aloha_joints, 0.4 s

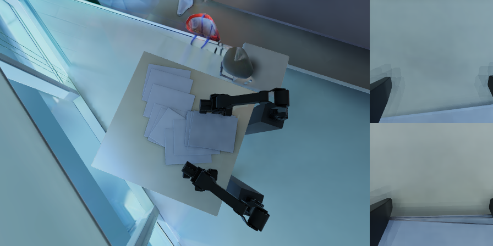R joints 17 119 83 -54 1 94, 366 -171 12, 1 -1 -100, -97 -23 -1, 86. L joints -13 111 75 -54 0 -116, 342 198 27, 1 0 -100, 98 22 1, 86. Camera 470 81 1070, 4 -12 -99, -95 -32 0
[-0.228, 1.941, 1.315, -0.934, 0.002, -2.024, 1.00, 0.293, 2.069, 1.447, -0.940, 0.011, 1.632, 1.00]

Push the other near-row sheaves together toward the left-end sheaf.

[-0.227, 1.965, 1.281, -0.869, -0.001, -2.020, 1.00, 0.293, 2.069, 1.447, -0.940, 0.011, 1.632, 1.00]
